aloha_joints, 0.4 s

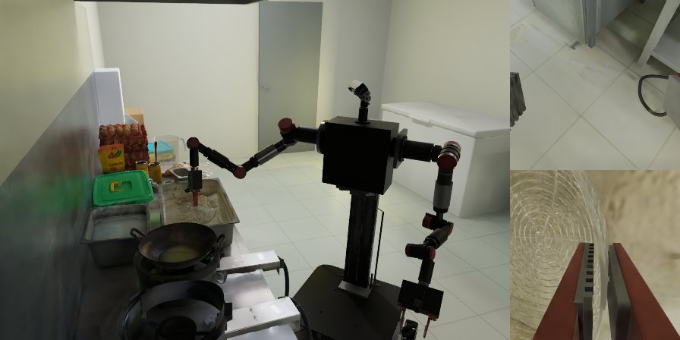R joints 145 -54 -54 -64 11 123 -2, 488 -637 120, 29 22 -93, -59 -73 -35, 6. L joints -80 -89 104 -102 17 45 -21, 553 391 -92, 75 1 -66, 2 -100 0, 70. Torso joints 573. Base. Head -56 41. Camera 1766 481 901, -80 -49 -34, -52 85 0
[-1.389, -1.548, 1.815, -1.772, 0.297, 0.778, -0.373, 1.00, 2.522, -0.937, -0.942, -1.112, 0.199, 2.142, -0.042, 0.08, 0.573, 0.000, 0.000, 0.000, -0.984, 0.715]

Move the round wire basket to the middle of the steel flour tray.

[-1.389, -1.548, 1.815, -1.772, 0.297, 0.778, -0.373, 1.00, 2.476, -0.862, -0.897, -1.045, 0.221, 2.103, -0.108, 0.00, 0.573, 0.000, 0.000, -0.002, -0.981, 0.715]
